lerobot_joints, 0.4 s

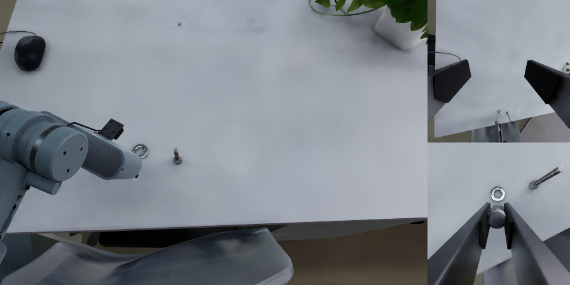R joints -7 82 43 -85 31 88 5, 515 -66 78, 23 20 -95, 67 -74 0, 18. L joints -14 37 -32 -110 121 -90 40, 463 419 226, 33 1 -94, 94 0 33, 88. Camera 583 -315 631, 20 35 -91, 93 -36 6
{"right_j1.pos": -6.5, "right_j2.pos": 82.1, "right_j3.pos": 42.7, "right_j4.pos": -85.0, "right_j5.pos": 31.0, "right_j6.pos": 87.6, "right_j7.pos": 5.1, "right_grip.pos": 21, "left_j1.pos": -14.3, "left_j2.pos": 37.2, "left_j3.pos": -31.9, "left_j4.pos": -110.3, "left_j5.pos": 120.8, "left_j6.pos": -89.5, "left_j7.pos": 40.3, "left_grip.pos": 100}

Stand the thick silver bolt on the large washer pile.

{"right_j1.pos": -6.5, "right_j2.pos": 82.4, "right_j3.pos": 42.7, "right_j4.pos": -84.2, "right_j5.pos": 30.9, "right_j6.pos": 87.2, "right_j7.pos": 4.8, "right_grip.pos": 6, "left_j1.pos": -14.3, "left_j2.pos": 37.2, "left_j3.pos": -31.9, "left_j4.pos": -110.3, "left_j5.pos": 120.8, "left_j6.pos": -89.5, "left_j7.pos": 40.3, "left_grip.pos": 100}
